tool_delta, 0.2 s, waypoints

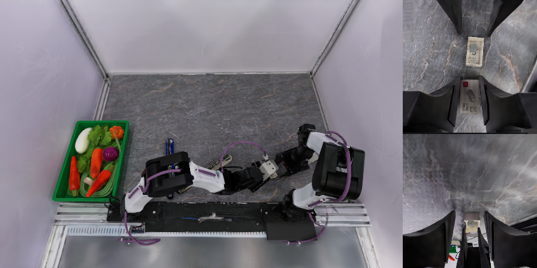R 321 939 338, -12 99 -6, 37 -1 -93, 49. L 226 926 300, 74 54 40, 47 0 -88, 31. Camera 954, -2 87 48, 100 2 0

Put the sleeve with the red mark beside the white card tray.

R500500500500500500501 L500498503504504497498
